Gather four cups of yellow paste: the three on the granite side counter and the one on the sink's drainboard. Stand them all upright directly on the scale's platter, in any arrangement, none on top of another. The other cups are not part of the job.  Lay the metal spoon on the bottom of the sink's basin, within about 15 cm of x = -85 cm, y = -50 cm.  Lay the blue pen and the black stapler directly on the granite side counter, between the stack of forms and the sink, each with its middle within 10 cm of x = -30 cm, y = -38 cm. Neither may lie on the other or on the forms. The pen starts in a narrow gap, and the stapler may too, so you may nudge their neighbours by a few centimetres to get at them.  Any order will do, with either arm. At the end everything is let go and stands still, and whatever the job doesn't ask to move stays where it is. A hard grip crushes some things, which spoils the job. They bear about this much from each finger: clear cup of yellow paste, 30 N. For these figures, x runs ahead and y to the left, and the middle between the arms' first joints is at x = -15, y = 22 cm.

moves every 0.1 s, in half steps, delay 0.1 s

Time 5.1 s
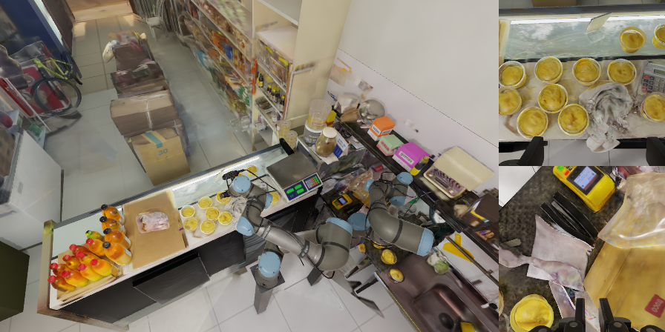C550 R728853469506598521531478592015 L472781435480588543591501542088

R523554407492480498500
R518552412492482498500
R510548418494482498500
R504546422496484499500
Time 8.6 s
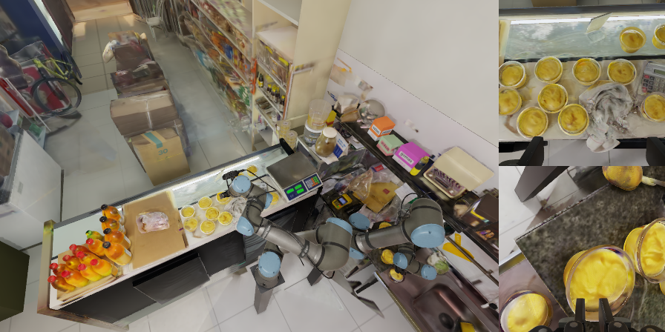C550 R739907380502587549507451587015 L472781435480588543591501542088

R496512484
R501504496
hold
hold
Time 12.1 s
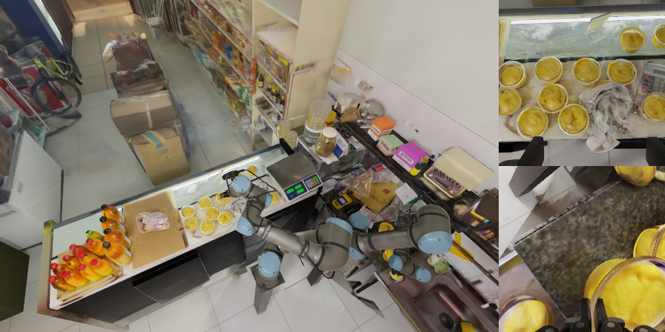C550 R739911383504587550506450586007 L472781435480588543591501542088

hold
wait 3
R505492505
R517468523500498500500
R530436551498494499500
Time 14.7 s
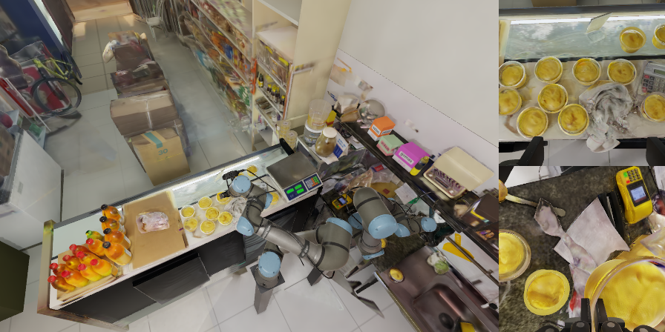C550 R734861434496586551488449585007 L472781435480588543591501542088

R502490546496490501500
R502488563496488501500
R496484578494486500500
R490482591494484500500
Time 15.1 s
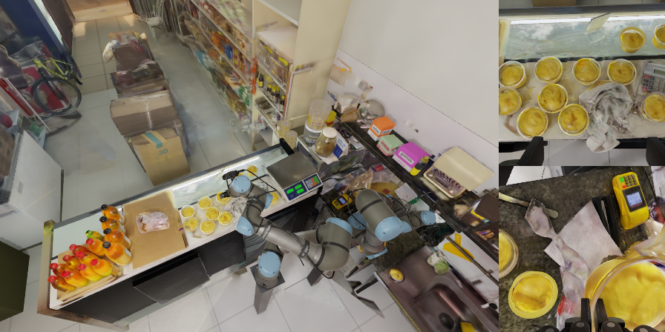C550 R733859445492587548482452586007 L472781435480588543591501542088

R483476603492482500500
R472476613492480500500
R459472622492480498500
R445470628494480498500
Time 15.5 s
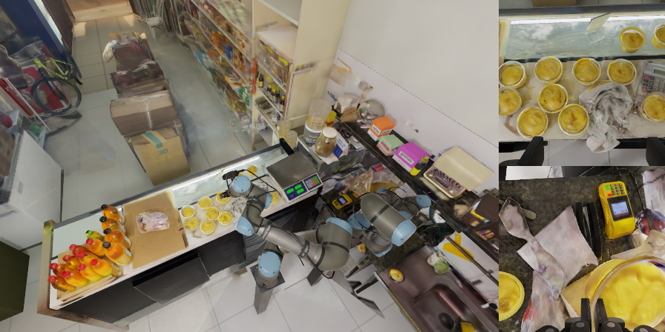C550 R728855464486590542472456585007 L472781435480588543591501542088

R432466631495478497500
R417462631497478497500
R402460627497478495500
R387460621499480496500
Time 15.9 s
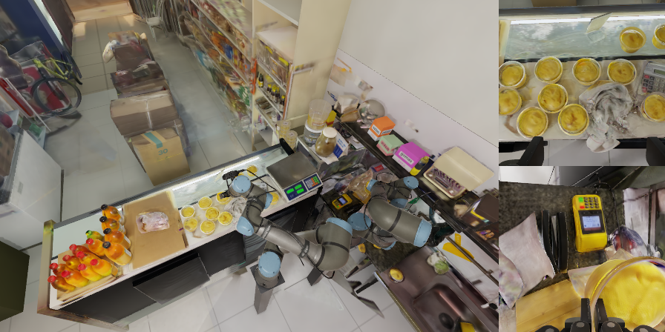C550 R714849488482591537460459582007 L472781435480588543591501542088

R373458611499480496500
R363458600501480498500
R358456588502480499500
R356458573504480499500
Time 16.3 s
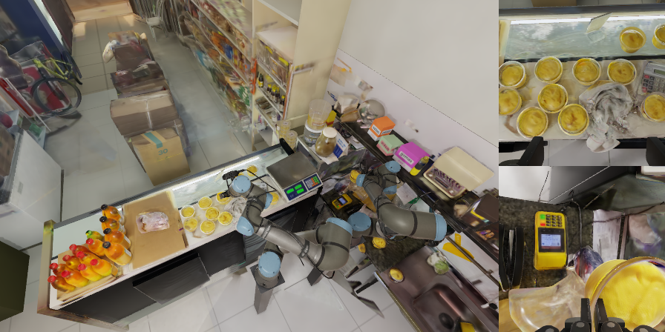C550 R690842507479592534449460576007 L472781435480588543591501542088

R356458559506482500500
R360460543506484502500
R369462533506486502500
R382464522503488503500
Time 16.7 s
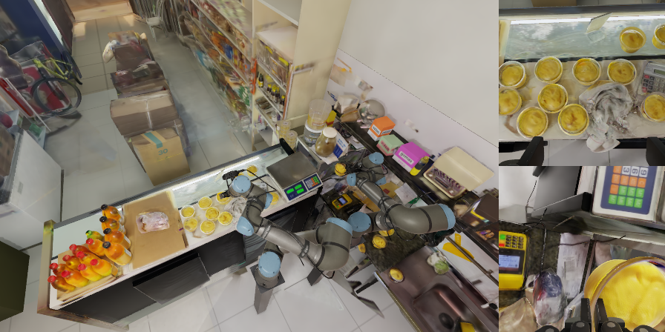C550 R664835515475591535441458569007 L472781435480588543591501542088

R397470514503490503500
R415476506503492503500
R437482504504494501500
R462486502
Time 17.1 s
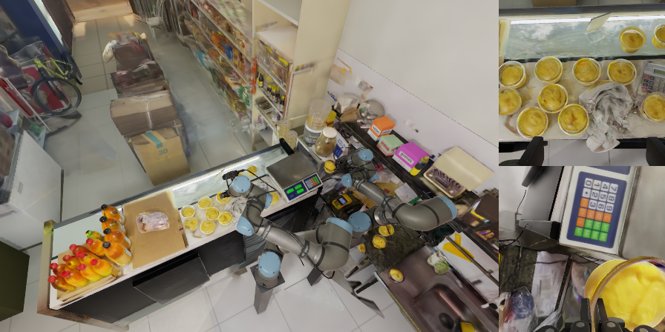C550 R648831517472590535438456565007 L472781435480588543591501542088

R485490502
R498496501
R499496502
hold
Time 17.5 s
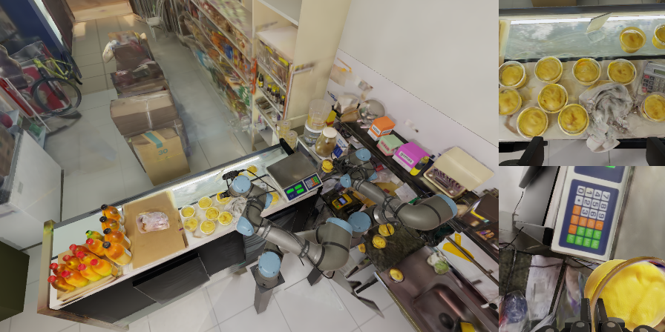C550 R646829517472589535438455564007 L472781435480588543591501542088

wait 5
R485500510
R445500535498498499500
R383502566499496498500
R317510585
R262524585501496496500
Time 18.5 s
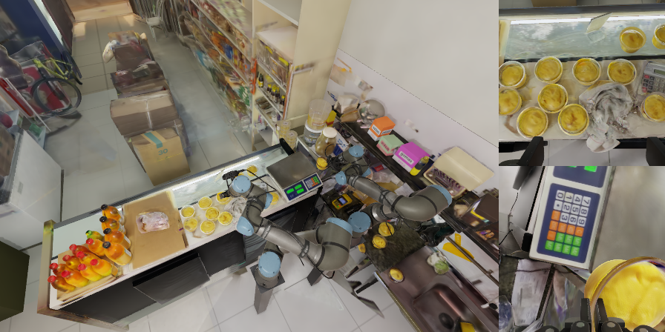C550 R628830527472590534436456563007 L472781435480588543591501542088

R225540567502496499500
R213552537504496499500
R229560506504496501500
R276556485
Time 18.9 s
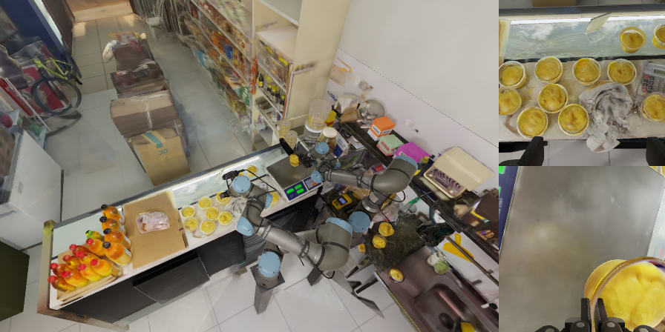C550 R577838535472589536434455561007 L472781435480588543591501542088

R356542482502498501500
R437520489
R486508496
hold
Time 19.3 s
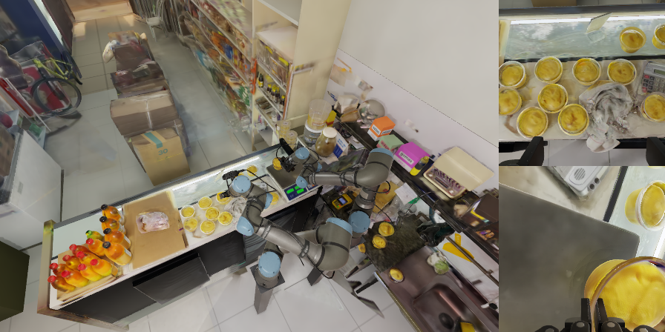C550 R559843533471589536434454560007 L472781435480588543591501542088

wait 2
R500514500490500497500
R498524499481500495500
R498528499478500496500
R500524500484500498500
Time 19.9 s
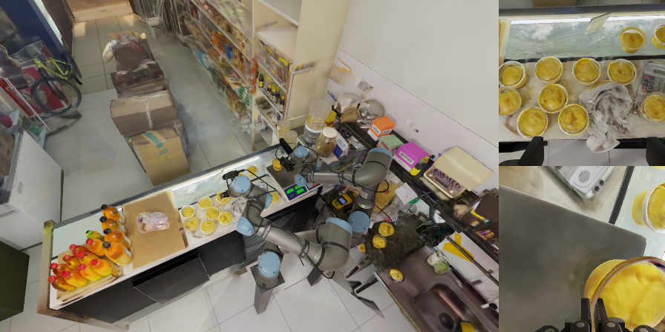C550 R559846533473592528433461564007 L472781435480588543591501542088

R502520501492500498500
R500516500
R500510500
R500506500
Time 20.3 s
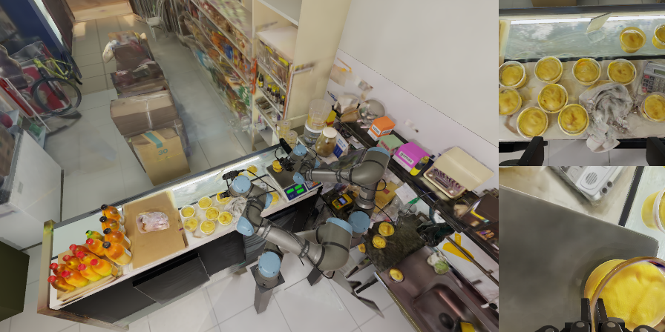C550 R559848533474593525433464565007 L472781435480588543591501542088

R500504500500500500508
R500504500500500500508
R502504499500500500508
R502502499
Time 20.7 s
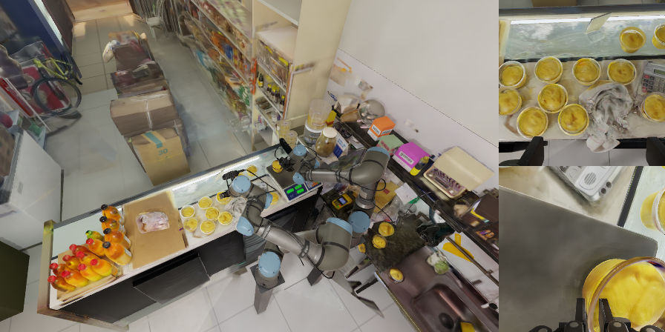C550 R559849533474593525433463565015 L472781435480588543591501542088

R503494497
R503486497
R506474493
R508470494
